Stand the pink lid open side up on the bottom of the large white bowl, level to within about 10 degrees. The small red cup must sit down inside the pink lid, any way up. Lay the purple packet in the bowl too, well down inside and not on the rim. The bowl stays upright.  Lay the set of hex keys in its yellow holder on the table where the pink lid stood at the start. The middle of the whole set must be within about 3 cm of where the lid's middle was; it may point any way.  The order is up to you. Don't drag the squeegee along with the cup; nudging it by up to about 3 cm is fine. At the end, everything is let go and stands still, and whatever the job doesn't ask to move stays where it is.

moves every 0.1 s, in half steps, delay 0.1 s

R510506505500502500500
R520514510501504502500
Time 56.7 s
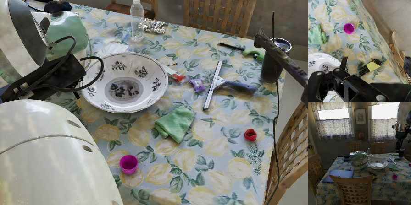C546 R449640375516597517419522446088e492582257

R550532522503512503500
R579548536506516504500
R612570553508524504500
R634584560508528506500
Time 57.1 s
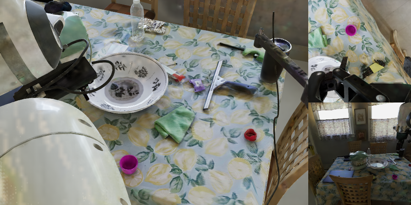C546 R455644378514598516416521450088e491581257

R646594565508530506500
R649598566508530506500
R649598566508530506500
R648596568508530506500
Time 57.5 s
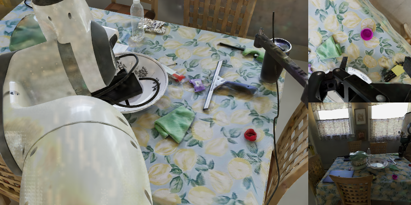C546 R476656388513598517408518466088e489580259

R648596568508530504500
R648596570508530504500
R651598572508530504500
R653598571507530502500
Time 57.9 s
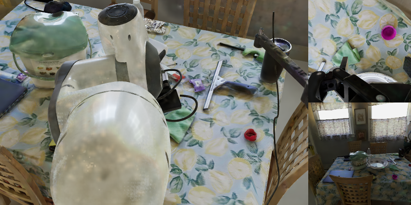C546 R497670397511597519403515483088e486575270

R656594574505530502500
R659594577504530501500
R659594581505530502500
R657596584505530502500
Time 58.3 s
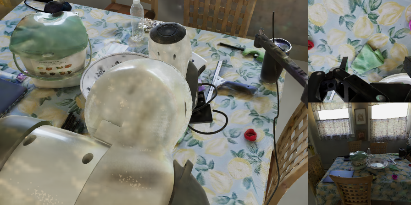C546 R519684405511597522401511499088e485571289

R658596586503530503500
R659598588503530501500
R661598589504528499500
R664600590503528497500
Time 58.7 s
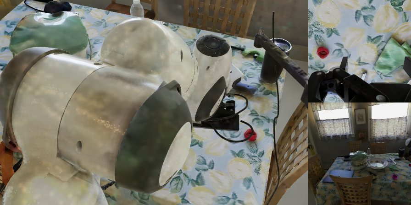C546 R539697415508597523402504517088e484573316

R664604586503526497500
R664606584502524499500
R649600578503522501500
R632594574504520505500
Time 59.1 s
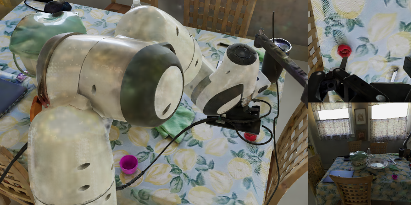C546 R562711425512596523405505531088e485584342

R603582563505518507500
R580570557507518508500
R552552543506512506500
R529538532506508506500
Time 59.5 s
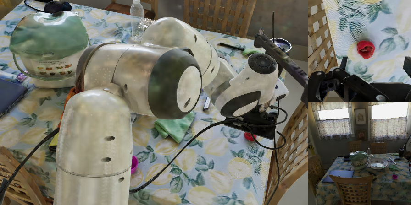C546 R577724431513596523409503541088e493597355

R511520524504504505500
R502508518504502505500
R498498513
R498496511504502505500
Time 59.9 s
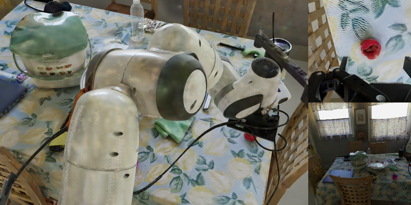C546 R580728434514596523410503543088e496602358

R498496507504502505500
R498496505
R499498504
hold
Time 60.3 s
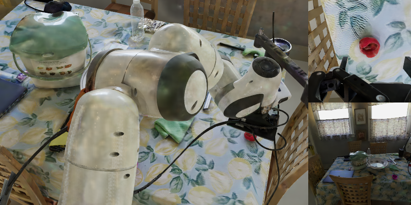C546 R580728434513596524410501543088e496602358

hold
hold
hold
hold
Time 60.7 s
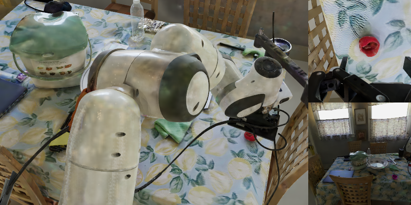C546 R580728435512596525410500544088e497603358

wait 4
R504502501500510500500
R510506503500520500500
R515518505499530498500
R518528508497534499500
R518540508497528497500
R514550510498518494500
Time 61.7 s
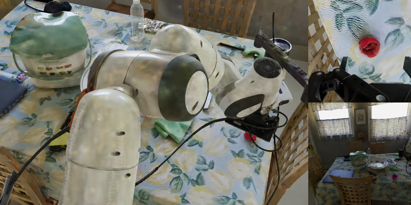C546 R581729435512596524415498553088e496604359

R513554508498510494500
R515554507500508494500
R515546507500506494500
R513538508500506494500
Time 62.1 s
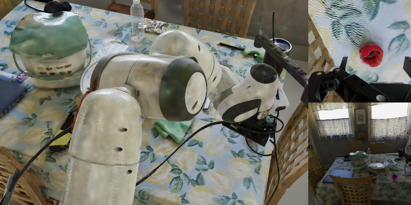C546 R581736435513597522418498557088e497608362

R513524508500504494500
R514512510502504495500
R514506510502504495460
R513504508502504495460
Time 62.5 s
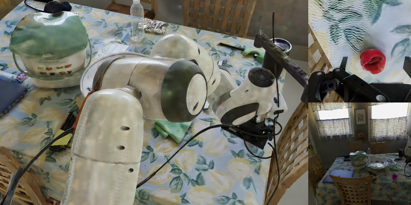C546 R581739435514597521418499557087e497611363

R513504506502504495460
R510506505502504495460
R508506506501504496460
R505506502501504497460
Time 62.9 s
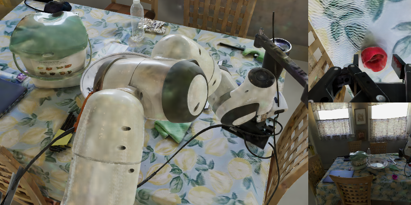C546 R582739436515596522418499558052e497611363

R503504503499502498460
R501500502500500500462
R500500500500500500467
R499500498500500500467
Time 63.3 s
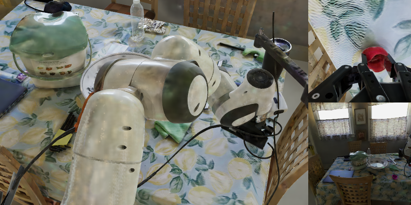C546 R582740436516596522419500559033e497612364

R499488498500500500467
R497474497
R464458487498494501490
R432444477498488501490
R381440458498484501490
R341440440498480501490
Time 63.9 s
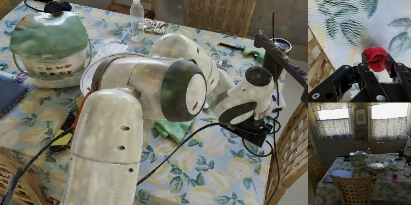C546 R581738437516596523419499558033e497611363

R311450423496476501490
R296456416496474501490
R294460410496474501490
R297462407496472501490
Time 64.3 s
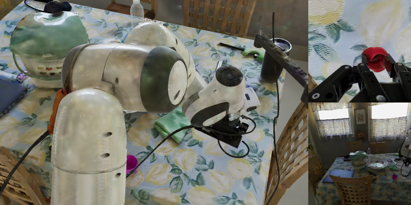C546 R560733434515596524414500552033e487599358

R303462407497472503490
R308462407499472503490
R310462408499472503490
R313462410499472503490
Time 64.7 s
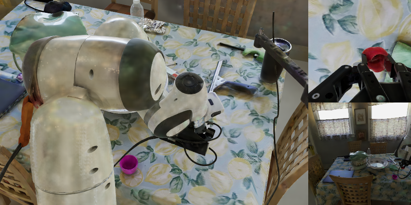C546 R528731424512596525409501541033e477587347

R314464413499476503490
R315466415499478503490
R331470420501480502490
R347476423501482502490
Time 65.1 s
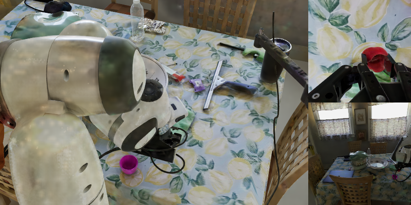C546 R505728417509596526405501531033e470580338

R378488431499484503490
R402496439499484503490
R439506454499488503490
R469510466499492503490
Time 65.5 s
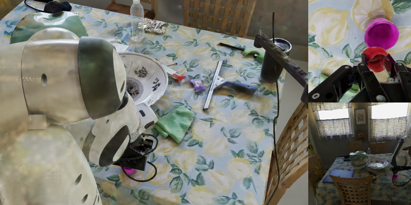C546 R482727409507596527402501522033e464577330

R489506476
R504502482
R507498485
R503498484
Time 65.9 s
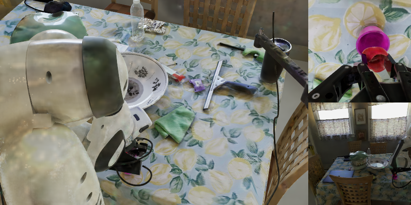C546 R479728408506596527402501520033e464577331

R501496485
R501496485
R502496487
R500494489
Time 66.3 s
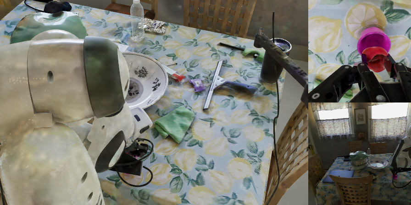C546 R479729407506596527402501520033e465577331

R499494492
R499494496
R499496498
hold
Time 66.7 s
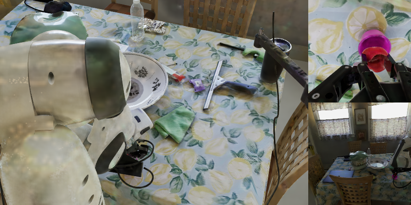C546 R479728406506596527402500519033e465576330

hold
hold
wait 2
R498508501
R498514501
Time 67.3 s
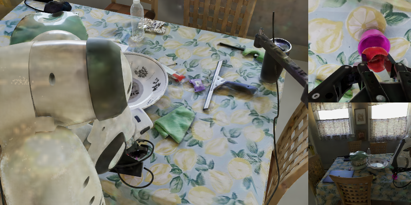C546 R479728406505596527402500519033e466576329

R500520500
R503524501
R507528502
R507532502
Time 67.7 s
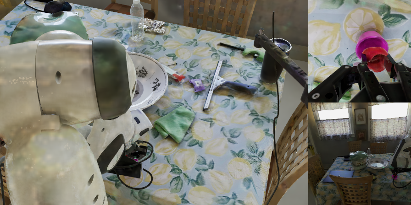C546 R478729405504596527402499519033e467576330

R505528502
R504522505
R502518506
R501514508
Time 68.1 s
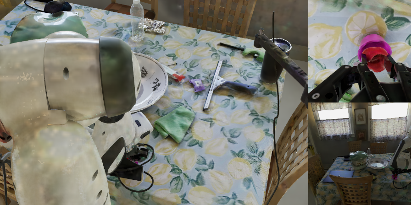C546 R479731405505596527402499519033e468577332

R501514508499500498540
R501514508499500498540
R501512508499500498540
R500510506500500500540
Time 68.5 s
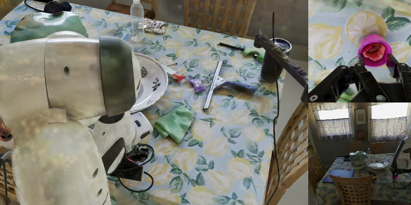C546 R479732405505596527402500519045e468578333

R498522507500500500538
R499532504500500500529
R501540502500500500520
R503542501500500500511
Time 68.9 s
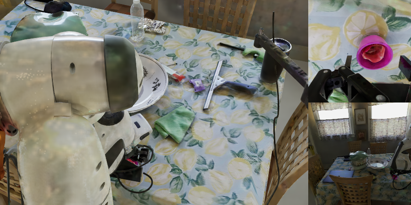C546 R479735406505596527402500519081e469580337

R503530501
R501518502
R497506503501502502460
R495498504501502502460
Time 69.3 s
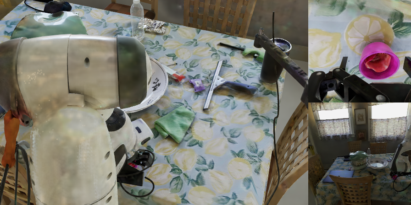C546 R480740406506596527402501519087e472583342

R494496502501502502460
R496496499501502502460
R497496499500500500460
R499496496500500500460
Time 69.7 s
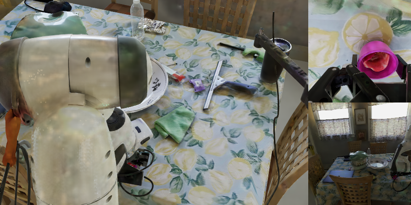C546 R479740406506596527402500519060e472583343

R501482496500500500460
R502468495500500500460
R501426497
R496386499
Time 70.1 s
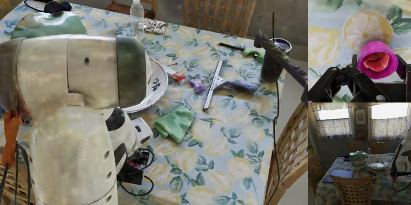C546 R480739407506596527402501519060e471583341

R479352531e447428345
R461326563498496507490e481430339
R451344588498494507490e480450380
R446372600497494510490e480468420
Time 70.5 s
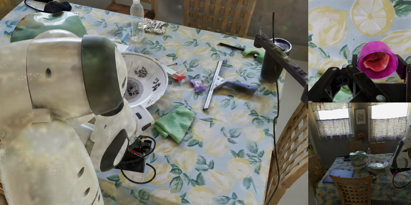C546 R482728411509595528402504519060e463578332

R442388646495492510490e463494473
R439418687496490508490
R444452713498488505490
R459494712497486499490
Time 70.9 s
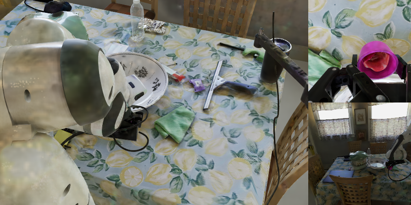C546 R474713429503596528401499515060e459577328

R463528706496486495490
R461546707496486495490
R454550712497486497490
R449554709497484499490
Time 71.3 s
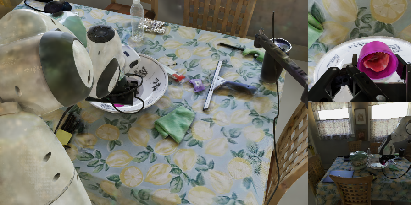C546 R469712456503596528401500511060e451587343

R447556708498484501490
R452576668499484503490e501648616
R458594632498488505490e510638598
R466598582498492505490
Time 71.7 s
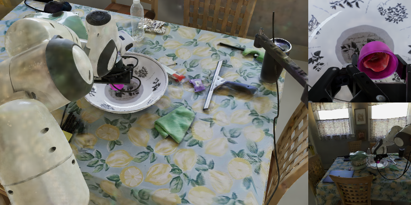C546 R465719481504596528400502505060e447605359

R473590550498494505490
R472566529499496504490
R469544522500496506490
R469520520503496508490
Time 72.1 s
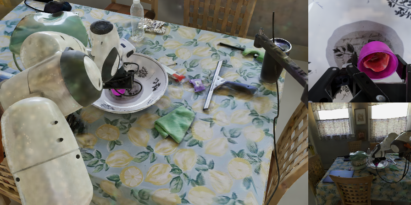C546 R465733487504597526400504503060e449617367

R470506517503498508490
R474500516503498508490
R473498514503498508490
R474500511503498508490
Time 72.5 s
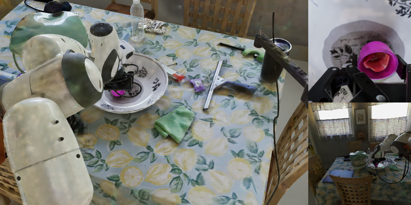C546 R465735488504596526400504503060e449619368

R474502509503498508490
R477502506502496506490
R485502505
R494502502
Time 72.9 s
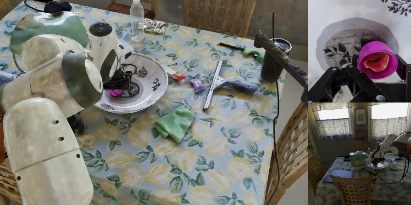C546 R462735489502596527400501504060e449620368

hold
hold
hold
hold
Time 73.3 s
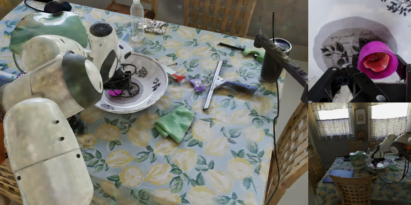C546 R461735490501596527400500502060e449620368

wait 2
R500502500
R500506500
R500506500500502500528
R500506500500502500528
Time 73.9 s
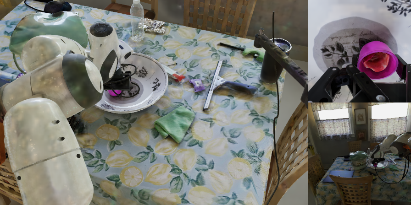C546 R461735490501596527400500501060e449620368

R501506502500502500528
R501504502500500500521
R501490502500500500512
R501478502
